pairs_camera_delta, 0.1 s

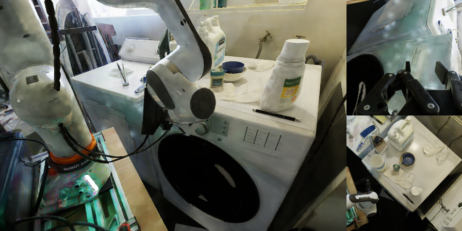R -50 -13 685, -34 3 94, 6 -100 6, 45. Camera 354, -8 -82 -57

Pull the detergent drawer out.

position x=-14 y=+50 z=+52 rotation rx=+6.6 ry=+8.8 rz=+5.2 grip=-1
